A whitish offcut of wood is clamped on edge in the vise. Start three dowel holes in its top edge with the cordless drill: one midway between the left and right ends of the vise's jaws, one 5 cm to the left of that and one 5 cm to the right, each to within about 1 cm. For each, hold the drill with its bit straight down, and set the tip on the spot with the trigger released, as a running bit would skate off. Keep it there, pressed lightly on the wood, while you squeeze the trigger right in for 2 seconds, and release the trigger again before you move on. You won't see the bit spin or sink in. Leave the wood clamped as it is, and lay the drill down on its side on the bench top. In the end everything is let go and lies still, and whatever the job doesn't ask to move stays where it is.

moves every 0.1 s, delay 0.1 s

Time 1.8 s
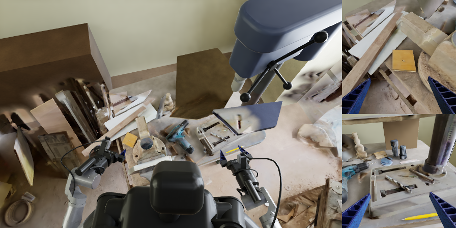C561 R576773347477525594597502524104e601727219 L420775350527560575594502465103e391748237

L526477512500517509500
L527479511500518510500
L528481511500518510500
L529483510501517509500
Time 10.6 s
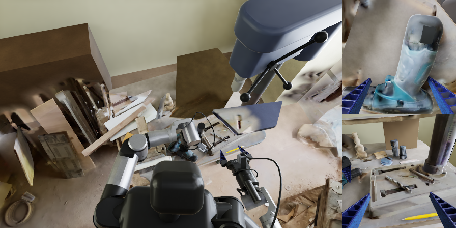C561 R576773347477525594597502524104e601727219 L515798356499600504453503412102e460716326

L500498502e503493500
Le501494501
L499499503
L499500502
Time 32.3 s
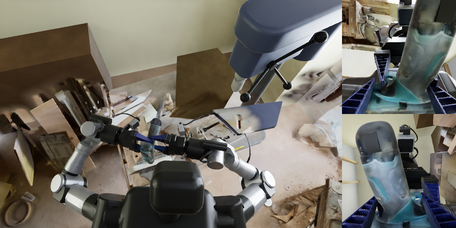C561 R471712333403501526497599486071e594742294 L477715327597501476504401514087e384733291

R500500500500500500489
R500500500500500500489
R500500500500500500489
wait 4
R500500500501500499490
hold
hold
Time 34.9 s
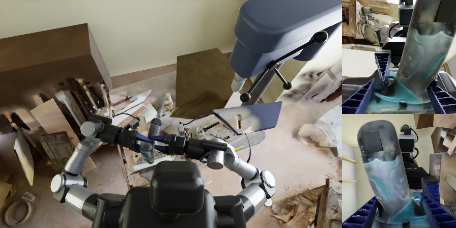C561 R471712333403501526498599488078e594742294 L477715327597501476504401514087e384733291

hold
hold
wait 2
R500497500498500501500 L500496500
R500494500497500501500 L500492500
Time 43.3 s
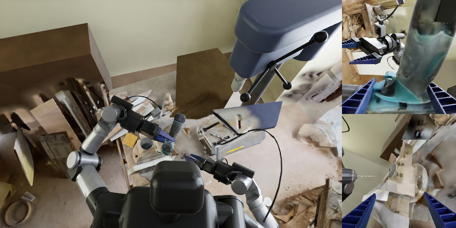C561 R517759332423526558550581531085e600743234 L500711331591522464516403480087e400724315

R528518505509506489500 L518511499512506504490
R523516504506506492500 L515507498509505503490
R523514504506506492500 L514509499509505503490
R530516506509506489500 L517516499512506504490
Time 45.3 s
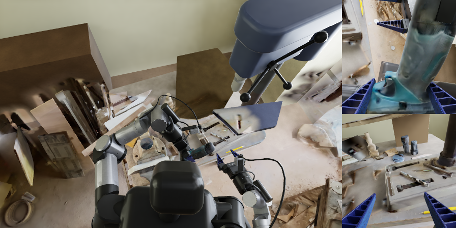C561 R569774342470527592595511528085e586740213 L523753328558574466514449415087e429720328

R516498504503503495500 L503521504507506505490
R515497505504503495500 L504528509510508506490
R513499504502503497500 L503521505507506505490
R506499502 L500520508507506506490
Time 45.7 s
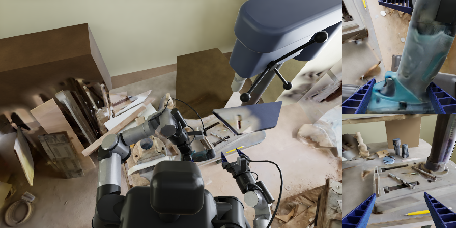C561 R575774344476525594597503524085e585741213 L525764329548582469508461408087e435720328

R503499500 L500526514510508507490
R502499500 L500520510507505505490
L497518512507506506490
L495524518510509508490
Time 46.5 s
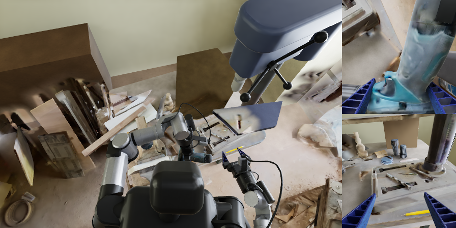C561 R576773344476525594597502524085e585741213 L523780338529594480493481402087e445719328

L492514515506506506490
L489518521508511509490
L487522525509512511490
L489519523509511510490
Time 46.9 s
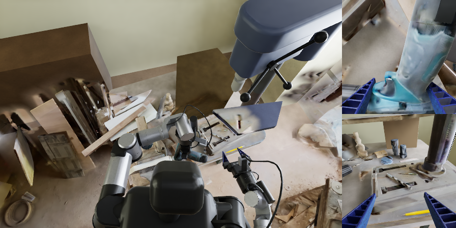C561 R577773344477525594597502524085e585741213 L518790347514598489480492402087e451718328

L493511515506506506490
L495509513504505505490
L495510514505507505490
L496507512504505504490
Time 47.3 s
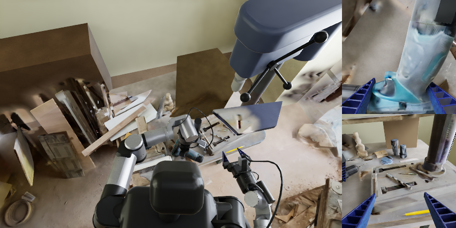C561 R577773344477525594597502524085e585741213 L516796352504600496468498405087e457718326

L497505510503504503490
L497505510503503503490
L497503508503502503490
L498503505e503494500
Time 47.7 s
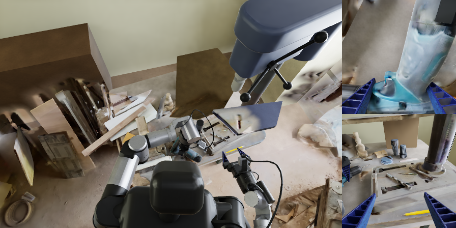C561 R577773344477525594597502524085e585741213 L515799355500600500463500407087e461719325

L499504504e501495501
L497504504
L497503504
L498502502
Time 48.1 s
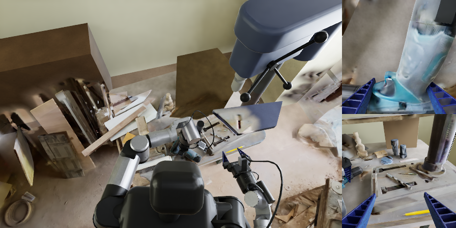C561 R577773344477525594597502524085e585741213 L515801356499600501462500408087e461718325

L497503502
L497504503
L497504503
L497502502
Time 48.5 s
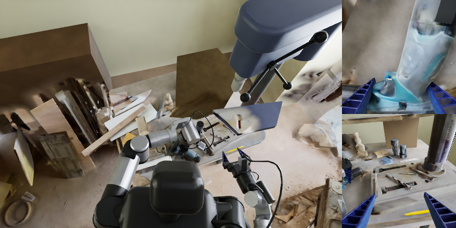C561 R577773344477525594597502524085e585741213 L514802356499600501462501408087e461718325

L498500502
L498500502
L498500502
L498500502
L499499502
hold
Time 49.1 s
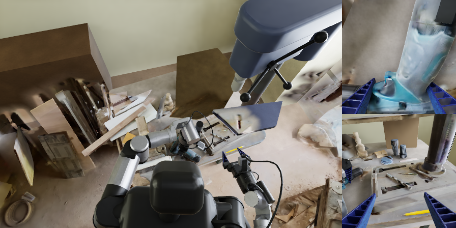C561 R577773344477525594597502524085e585741213 L514802356499600501462501407087e461719325

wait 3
L500501500
hold
L500501500500500500517
L500501500500500500517
L500502499499500500513
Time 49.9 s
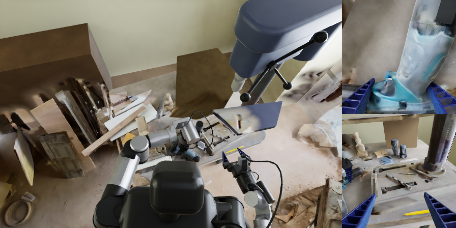C561 R577773344477525594597502524085e585741213 L514802357499600502462501407095e461719325

L500502499
L500502499
hold
hold
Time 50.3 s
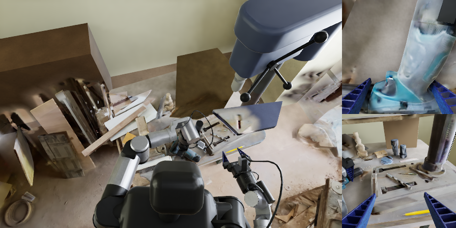C561 R577773344477525594597502524085e585741213 L514802357499600501462501407102e461718325

L502495498
L503489498
L504476499502500499500
L503468500
L502465498503501499500
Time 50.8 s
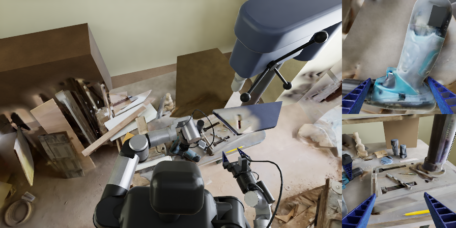C561 R577773344477525594597502524085e585741213 L514796356499600502463502407102e460716326

L500467496504501498500
L500480497503501499500
L500493498
hold
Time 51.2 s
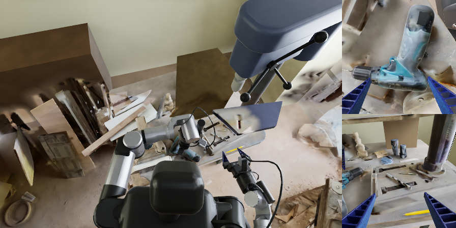C561 R577773344477525594597502524085e585741213 L515786355501600506462506408102e456710328

hold
hold
hold
hold
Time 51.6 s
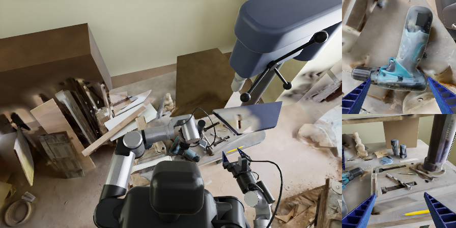C561 R577773344477525594597502524085e585741213 L515786355501600506462506408102e456710328

hold
hold
hold
hold
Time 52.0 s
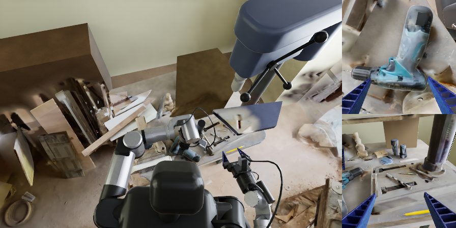C561 R577773344477525594597502524085e585741213 L515786355501600506462506408102e456710328

hold
hold
hold
hold
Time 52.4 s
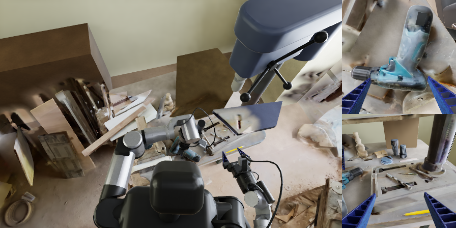C561 R577773344477525594597502524085e585741213 L515786355501600506462506408102e456710328

hold
hold
hold
hold
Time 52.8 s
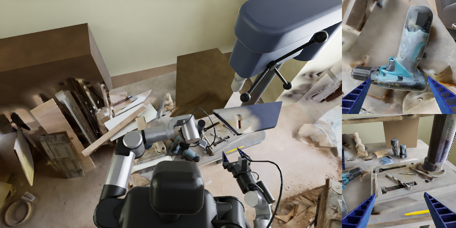C561 R577773344477525594597502524085e585741213 L515786355501600506462506408102e456710328

done
